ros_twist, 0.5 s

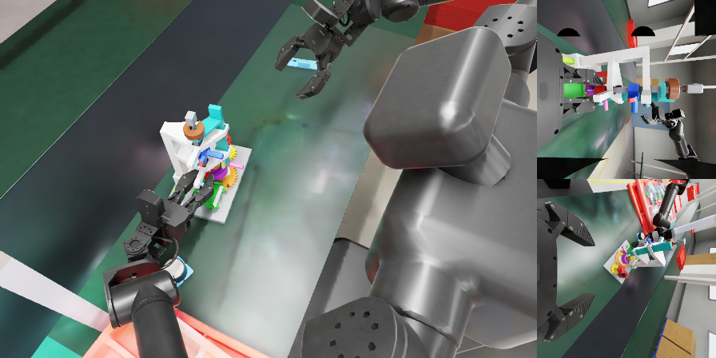R 398 -317 190, 40 57 -71, 82 -57 0, 108. L 469 -31 108, 7 -98 -21, -100 -7 -2, 25. Camera 101 321 886, 25 -46 -85, -88 -47 0

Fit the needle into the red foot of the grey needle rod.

right_twist: {linear: {x: 0.000, y: 0.000, z: 0.000}, angular: {x: 0.00, y: 0.00, z: 0.00}}
right_gripper: {position: 0.108}
left_twist: {linear: {x: -0.002, y: -0.001, z: 0.001}, angular: {x: 0.00, y: 0.00, z: 0.00}}
left_gripper: {position: 0.039}
